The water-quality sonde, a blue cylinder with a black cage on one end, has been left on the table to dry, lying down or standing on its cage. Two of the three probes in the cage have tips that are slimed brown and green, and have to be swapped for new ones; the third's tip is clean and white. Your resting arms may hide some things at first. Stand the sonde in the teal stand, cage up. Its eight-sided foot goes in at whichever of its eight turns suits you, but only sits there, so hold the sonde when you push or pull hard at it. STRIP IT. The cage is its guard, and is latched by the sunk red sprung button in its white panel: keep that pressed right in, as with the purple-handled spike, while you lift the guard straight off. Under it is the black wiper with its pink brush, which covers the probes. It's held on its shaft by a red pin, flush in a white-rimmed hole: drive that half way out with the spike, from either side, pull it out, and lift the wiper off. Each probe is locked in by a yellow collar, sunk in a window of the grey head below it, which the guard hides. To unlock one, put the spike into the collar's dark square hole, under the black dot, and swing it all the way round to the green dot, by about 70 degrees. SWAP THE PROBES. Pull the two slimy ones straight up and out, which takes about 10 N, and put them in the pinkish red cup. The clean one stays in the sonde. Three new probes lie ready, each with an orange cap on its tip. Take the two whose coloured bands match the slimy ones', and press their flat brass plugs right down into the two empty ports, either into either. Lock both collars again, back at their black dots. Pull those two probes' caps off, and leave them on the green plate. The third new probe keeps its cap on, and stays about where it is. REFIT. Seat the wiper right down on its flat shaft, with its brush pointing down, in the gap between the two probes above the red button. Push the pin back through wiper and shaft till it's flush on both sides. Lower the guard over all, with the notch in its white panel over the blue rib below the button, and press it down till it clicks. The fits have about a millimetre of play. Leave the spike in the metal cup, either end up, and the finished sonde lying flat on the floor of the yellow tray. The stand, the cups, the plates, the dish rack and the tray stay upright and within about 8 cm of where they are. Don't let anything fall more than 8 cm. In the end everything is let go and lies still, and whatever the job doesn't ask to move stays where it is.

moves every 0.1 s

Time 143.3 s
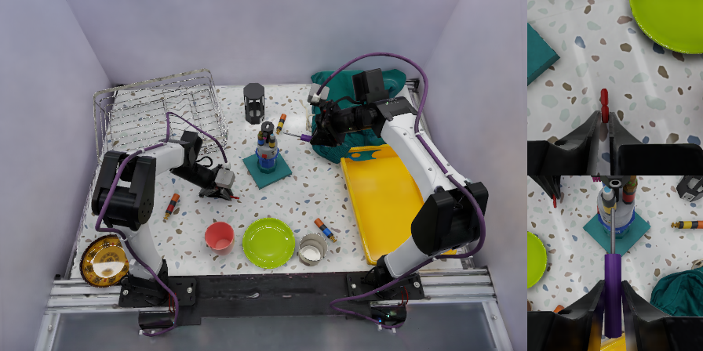C561 R530685384423559524530500595017 L476733362579558482475504403007

L497511497499498502494
L496513494497498502494
L497514493496499502494
L497515493496499502494
L497516492496499502494
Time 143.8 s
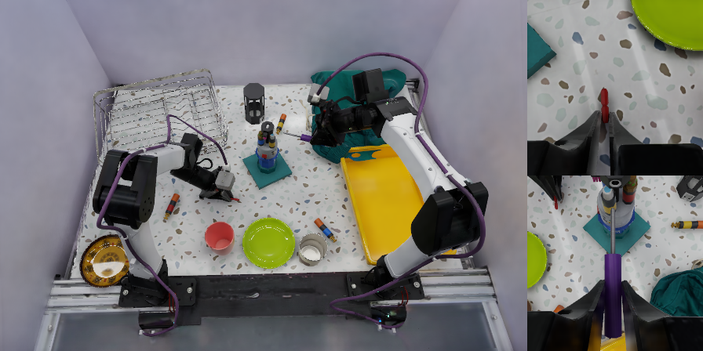C561 R530685384423559524530500595017 L476735362579558482475503403007

L496515492496499502494
L497512493497499502494
L497509495497499502494
L497507495498499502494
L497507495498499502494
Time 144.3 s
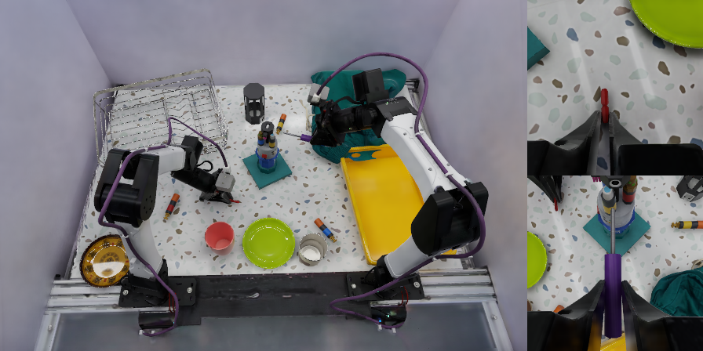C561 R530685384423559524530500595017 L476737361579558481475502403007

L497507495498499502494
L497507495497499502494
L498505496497499502494
L498504497
L498504497
